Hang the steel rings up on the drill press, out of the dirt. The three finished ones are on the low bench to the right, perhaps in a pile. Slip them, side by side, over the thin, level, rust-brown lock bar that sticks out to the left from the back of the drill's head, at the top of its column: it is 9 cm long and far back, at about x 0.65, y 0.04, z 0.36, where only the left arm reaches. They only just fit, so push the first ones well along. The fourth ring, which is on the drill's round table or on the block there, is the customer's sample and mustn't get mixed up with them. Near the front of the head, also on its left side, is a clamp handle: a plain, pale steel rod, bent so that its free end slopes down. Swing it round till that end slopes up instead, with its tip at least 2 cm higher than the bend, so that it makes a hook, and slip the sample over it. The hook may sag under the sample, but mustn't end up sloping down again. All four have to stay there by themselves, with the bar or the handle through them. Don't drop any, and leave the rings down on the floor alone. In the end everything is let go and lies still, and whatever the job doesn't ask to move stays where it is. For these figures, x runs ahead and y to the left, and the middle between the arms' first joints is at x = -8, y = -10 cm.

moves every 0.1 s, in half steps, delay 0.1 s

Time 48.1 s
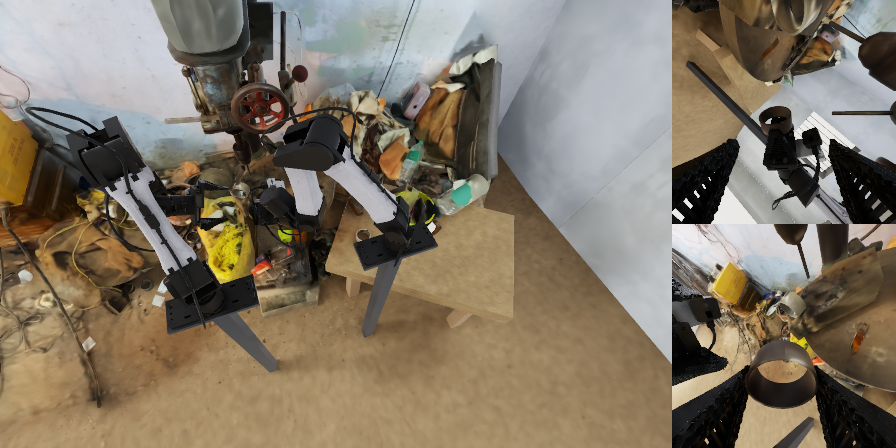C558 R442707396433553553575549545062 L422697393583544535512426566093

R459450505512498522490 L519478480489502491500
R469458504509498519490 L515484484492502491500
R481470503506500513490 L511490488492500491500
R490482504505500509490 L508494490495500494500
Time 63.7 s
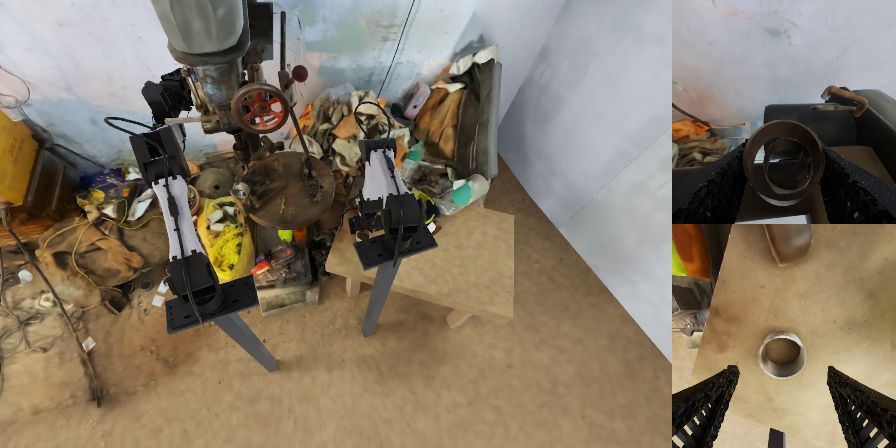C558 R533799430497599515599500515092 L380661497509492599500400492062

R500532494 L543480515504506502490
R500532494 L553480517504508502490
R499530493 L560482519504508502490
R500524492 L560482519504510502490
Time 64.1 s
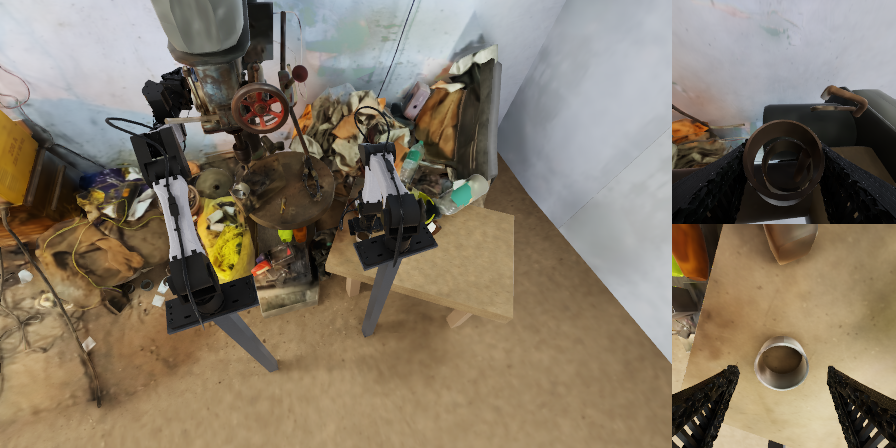C558 R533803431497599515599500515092 L380661498509492599500400492062

R502522490 L566482519504510502490
R500522492 L571484519504512502490
R500524492 L574486519504514502490
R499524490 L580488520504516502490
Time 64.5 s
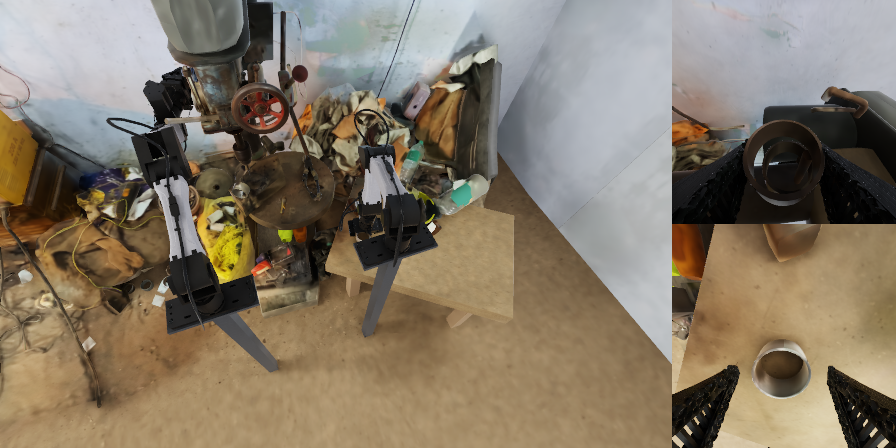C558 R533805431497599515599500515092 L380661498507492599500400492062

R502526490 L584488518504518502490
R502522490 L587488519503518503490
R502518490 L587488519504518504490
R499514490 L587488519504518504490
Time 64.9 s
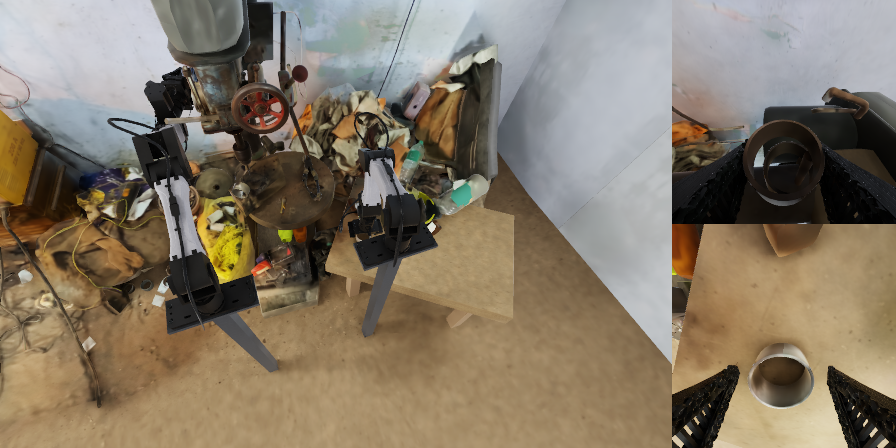C558 R533807431497599515599500515092 L380661498507492599500400492062

R499512490 L587488519504518504490
R500510492 L587488519504518504490
R502510490 L587486519504520504490
R502510490 L584488516504520504490
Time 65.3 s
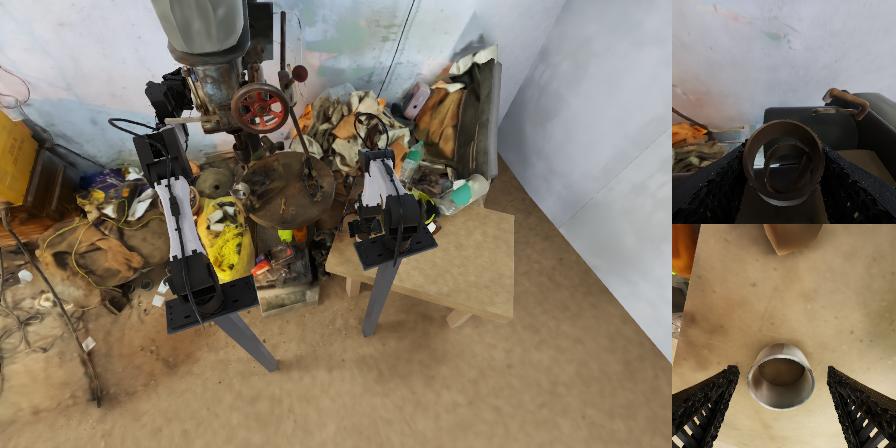C558 R533808431497599515599500515092 L380662499506492599500400492062

R500508492 L584486516504520504490
R499504493 L586486514503520503490
L586486514503520503490
L586486514503520503490
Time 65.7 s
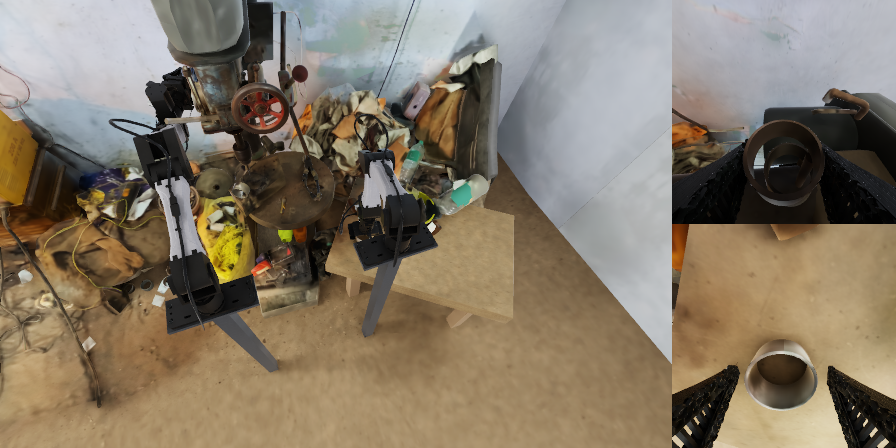C558 R533809430498599513599500515092 L380662499505492599500400492062

L586488514503520503490
L580486514504520504490
L576486512504518504490
L562484509504516504490
L548482505505514506490
L531478502507512505490
L514476498508510506490
L506470495510508508490
L498466491512506508490
L495460491515506508490
L492452488519506509490
L496450490521506511490
L502446490521504511490
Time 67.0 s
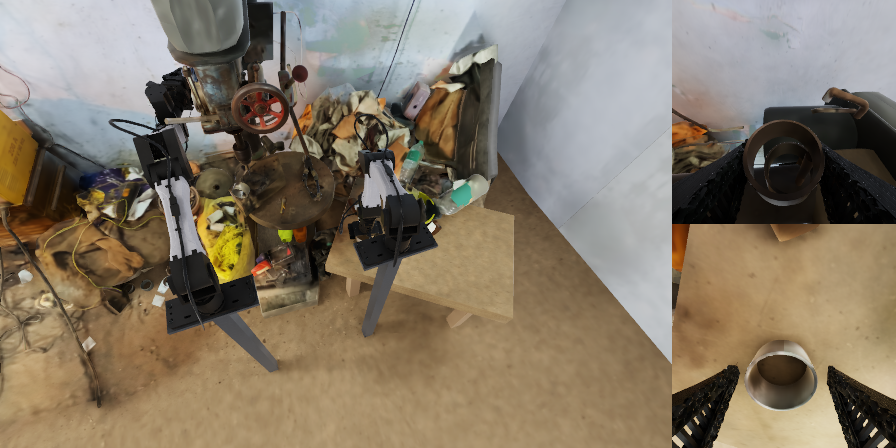C558 R533809430497599514599500515092 L380662499507491599500400491062

L512448495519506509490
L521448497517508509490
L533450500517508509490
L542452502515510508490
L552452504515512508490
L559454506515512508490
L561454507515514508490
L566456508514514506490
L570458509512514508490
L574460511511516506490
L579464513511516506490
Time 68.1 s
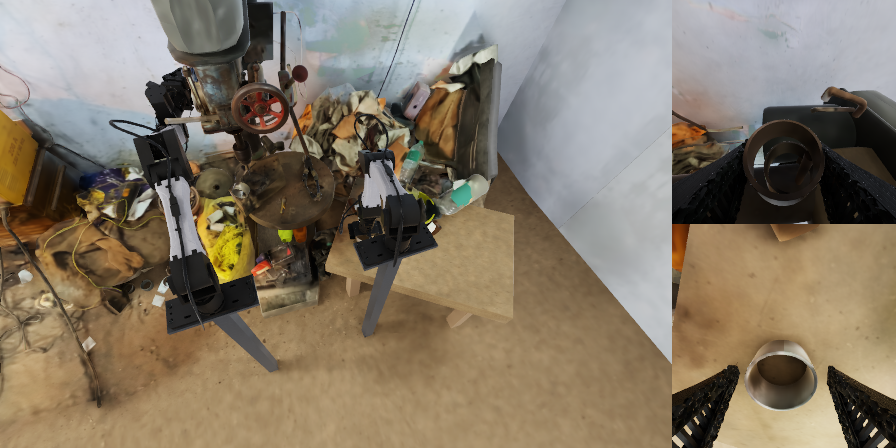C558 R533809430497599514599500515092 L380661499507490599500401490062

L583466514510518505490
L584466513508518506490
L586468514508518506490
L586468514508518506490
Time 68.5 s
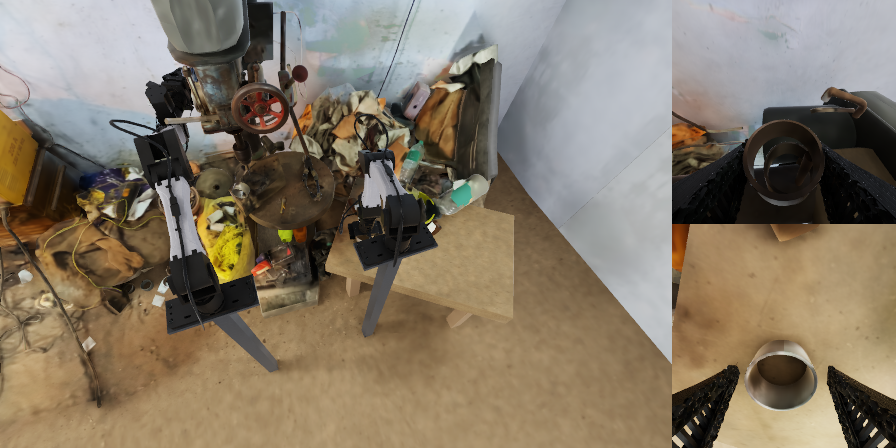C558 R533809430497599514599500515092 L380661499506490599500401490062

L586468514508520506490
L586468511508520506490
L586468511508520506490
L586468511508520506490
L586468511508520506490
L586468511508520506490
L586468511508520506490
L580468511508520506490
L573468509508518506490
L556466506508516506490
L540466502508512506490
L517464495510510508490
L500464492510506508490
L498462491510506508490
L485460489512504508490
L474458486512502508490
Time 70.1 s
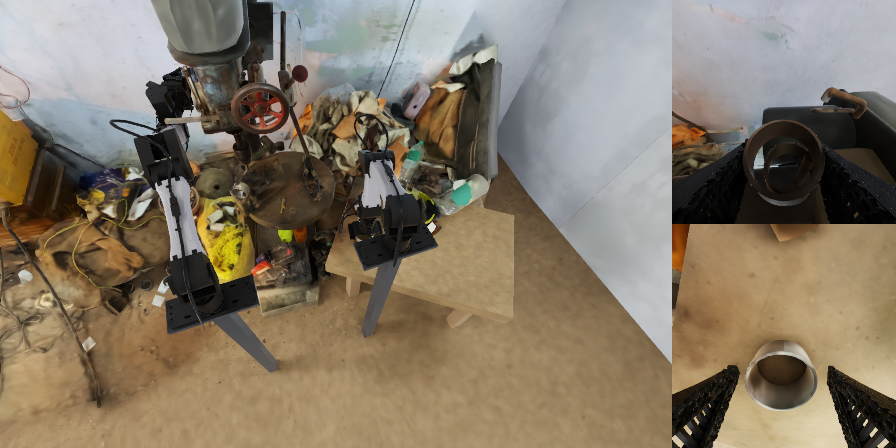C558 R533809430497599514599500515092 L380661499506490599500401490062

L465456483512500508490
L461456484512498508490
L460452482515496508490
L457450482515494508490
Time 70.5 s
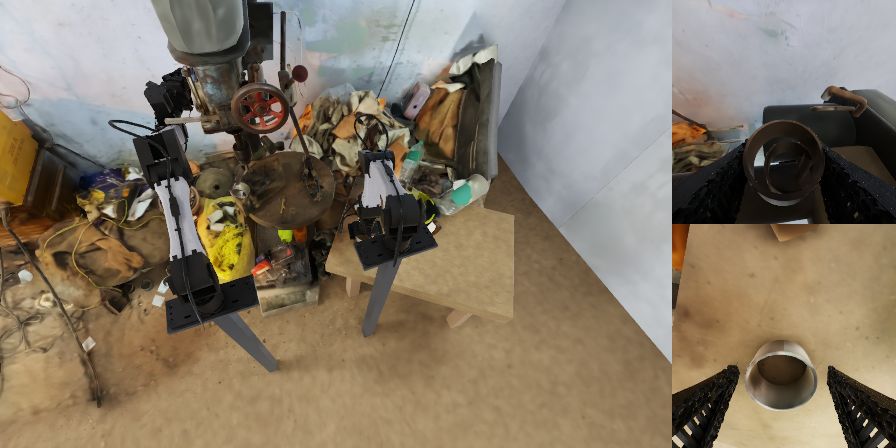C558 R533809430497599514599500515092 L380661498508490599500401490062

L453448481517492509490
L447446480518492508490
L444446480518490508490
L442446480518488508490
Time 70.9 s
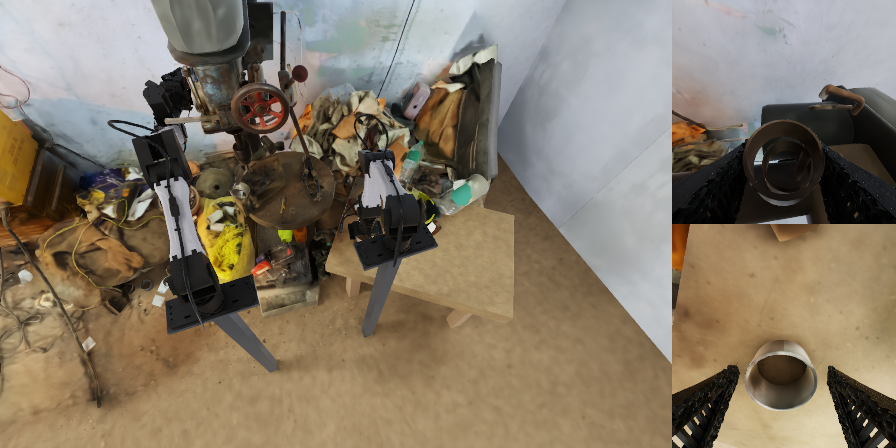C558 R533809430497599514599500515092 L380661498510489599501401489062

L444448480517488509490
L450452483515490508490
L453454483515490508490
L454454485514490506490
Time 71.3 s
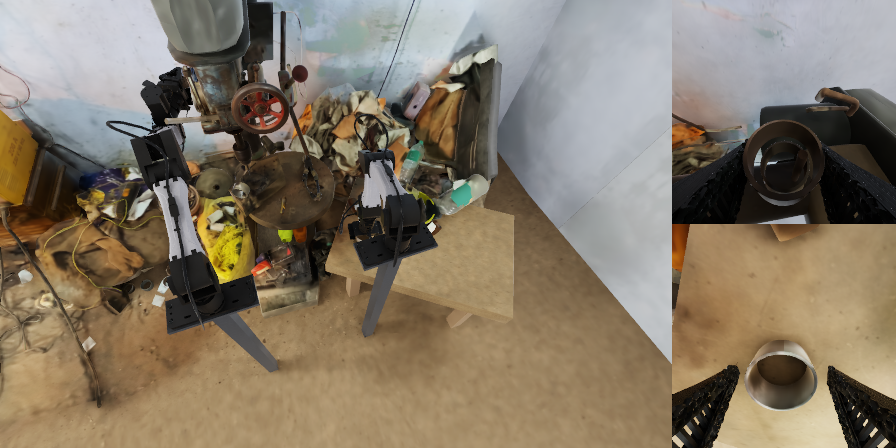C558 R533809430497599514599500515092 L379660497509488599502401487062

L454454485514490506490
L457458485514490506490
L469464490511492506490
L486474496507496505490
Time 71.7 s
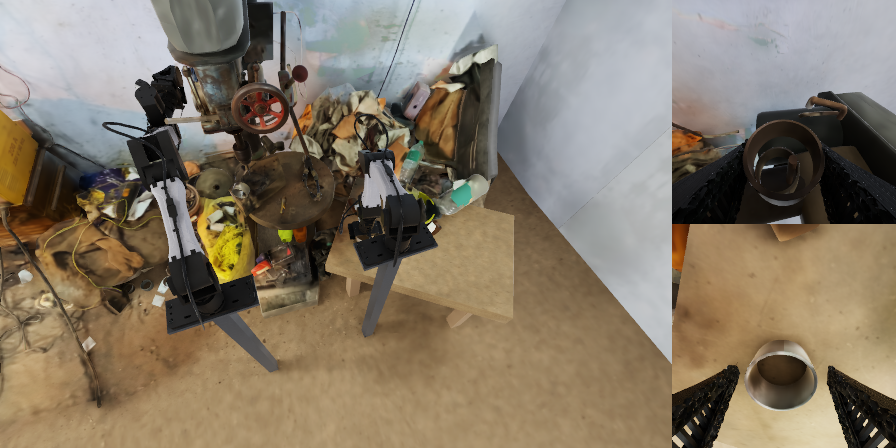C558 R533809430498599514599500515092 L373657496507484598504401484062

L503484503
L508492503
L508500503
L506504503
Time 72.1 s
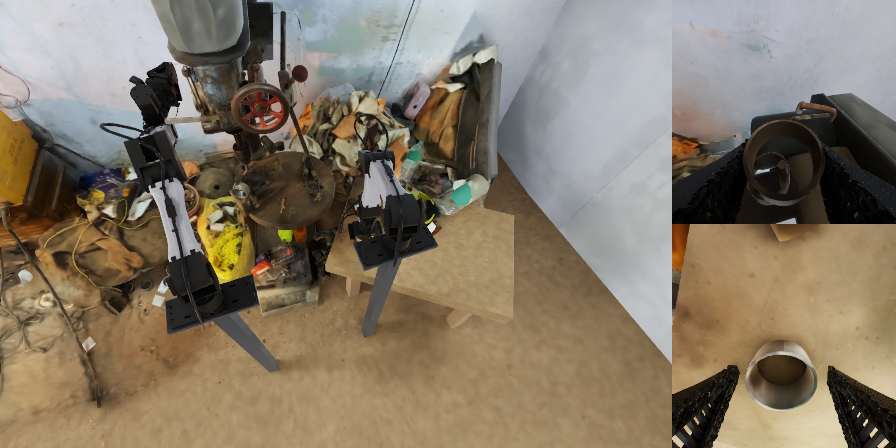C558 R533809430498599514599500515092 L372654495506481598506402481062

L504504502
hold
hold
L501504501
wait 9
L504504502
L507504502
L514504504
L519502507499504499490
L526496508
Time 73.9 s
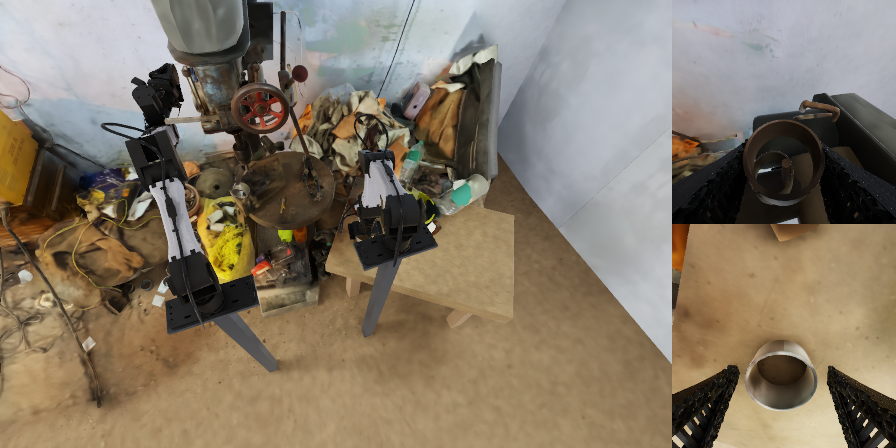C558 R533809430498599514599500515092 L373656495506482598505402482062

L533492510500506500490
L536494510499506499490
L538496512499506499490
L536498510496506498490
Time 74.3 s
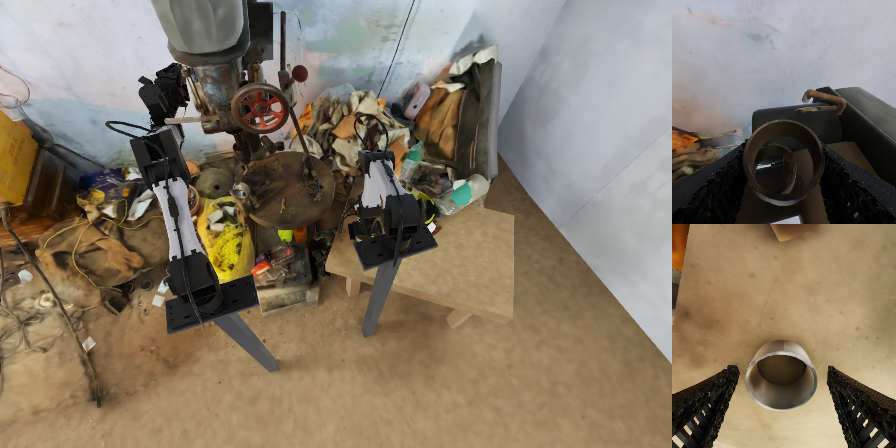C558 R533809430498599514599500515092 L378656497509482598505402482062

L533500510496506498490
L531500510496506498490
L529498509496506498490
L529498509496506498490
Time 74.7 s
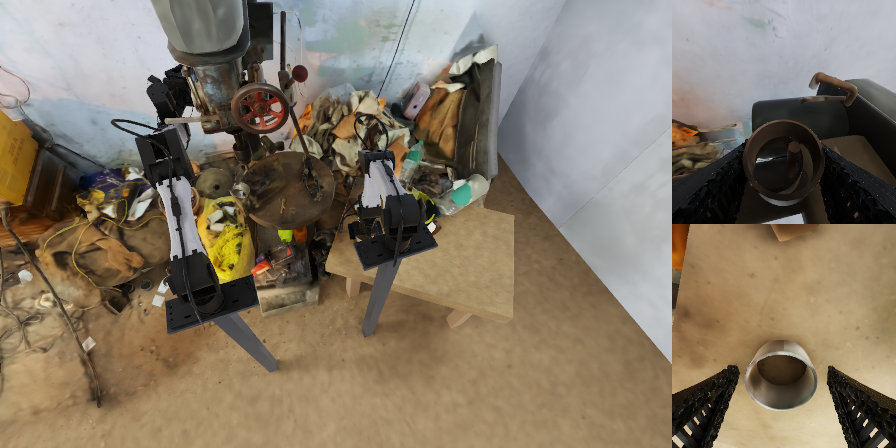C558 R533809430498599514599500515092 L384657499512484598503401484062

L528498507497506500490
L521494505
L521496505499504499490
L518496505499504499490
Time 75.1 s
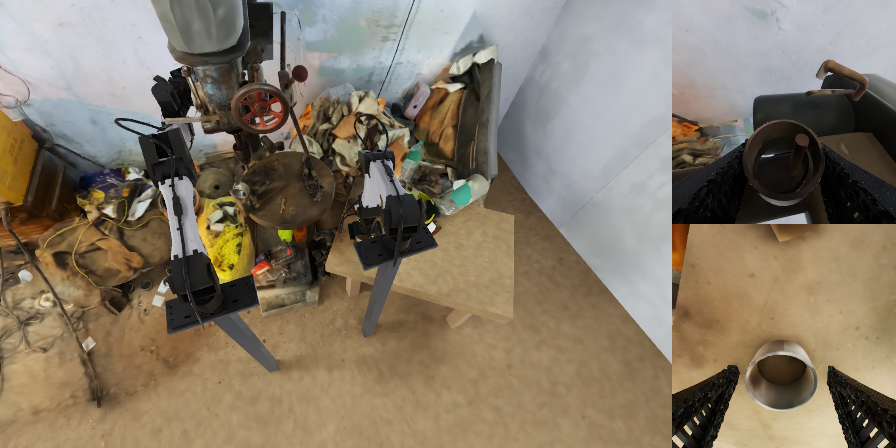C558 R533809430498599514599500515092 L388658500513486598503401485062

L518498505496504498490
L518500505496504498490
L521504505494506497490
L521504505494506497490
